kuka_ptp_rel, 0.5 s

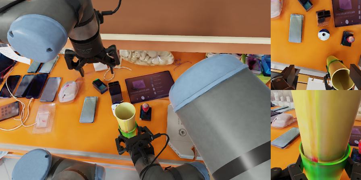R joints 26 -120 -153 16 19 76, 214 101 94, 83 47 -31, 50 -87 0, 65. L joints -96 -58 -114 -92 92 -19, 276 186 343, 11 3 -99, 20 -98 0, 88. Camera -111 3 769, 61 10 -79, 11 -99 -5

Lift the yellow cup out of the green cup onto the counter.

R: PTP_REL {A1 -0.01, A2 -2.80, A3 0.09, A4 2.75, A5 0.03, A6 -0.06}
R: GRIP(24.4)
L: PTP_REL {A1 -14.93, A2 -2.08, A3 -6.01, A4 3.73, A5 -1.18, A6 -15.21}
